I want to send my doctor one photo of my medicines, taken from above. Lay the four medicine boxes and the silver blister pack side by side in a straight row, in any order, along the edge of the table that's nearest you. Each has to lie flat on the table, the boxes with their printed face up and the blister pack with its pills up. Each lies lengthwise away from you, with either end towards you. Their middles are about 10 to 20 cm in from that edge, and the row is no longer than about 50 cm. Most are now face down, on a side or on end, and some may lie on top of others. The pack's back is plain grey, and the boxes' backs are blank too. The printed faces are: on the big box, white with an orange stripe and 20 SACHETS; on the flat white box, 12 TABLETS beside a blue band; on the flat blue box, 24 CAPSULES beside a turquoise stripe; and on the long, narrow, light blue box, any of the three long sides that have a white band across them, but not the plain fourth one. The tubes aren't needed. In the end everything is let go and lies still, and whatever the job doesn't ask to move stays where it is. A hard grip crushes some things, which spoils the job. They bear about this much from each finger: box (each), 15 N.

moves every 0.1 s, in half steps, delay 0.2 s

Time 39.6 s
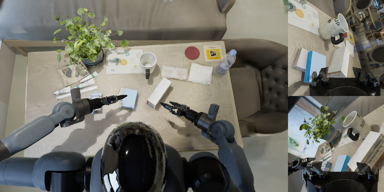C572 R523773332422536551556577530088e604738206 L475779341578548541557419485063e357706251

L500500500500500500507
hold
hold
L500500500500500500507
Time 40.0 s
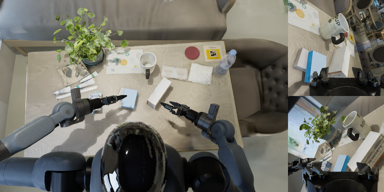C572 R523773332422536551556578530088e604738206 L475779341578548541557419485060e357706251

hold
hold
L500500500500500500507
hold
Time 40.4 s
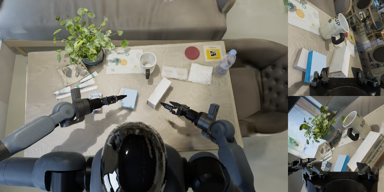C572 R523773332422536551556578530088e604738206 L475779341578548541557419485057e357706251

hold
L500500500500500500507
hold
hold
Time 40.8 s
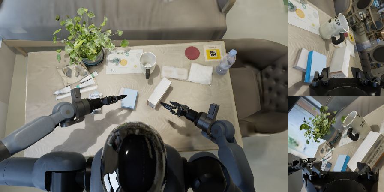C572 R523773332422536551556578530088e604738206 L475779341578548541557419485054e357706251

L500500500500500500507
hold
hold
L500500500500500500507
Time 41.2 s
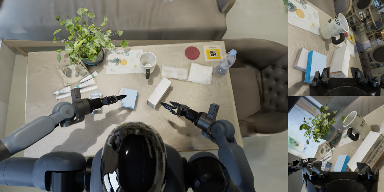C572 R523773332422536551556578530088e604738206 L475779341578548541557419485051e357706251

hold
hold
L500500500500500500507
hold
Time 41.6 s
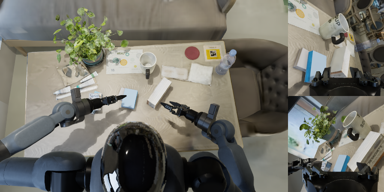C572 R523773332422536551556578530088e604738206 L475779341578548541557419485049e357706251

hold
L500500500500500500507
hold
hold
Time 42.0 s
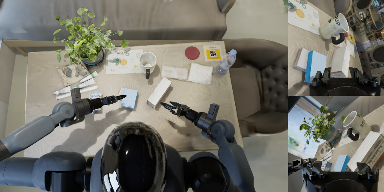C572 R523773332422536551556578530088e604738206 L475779341578548541557419485046e357706251

L500500500500500500507
hold
hold
L500500500500500500507
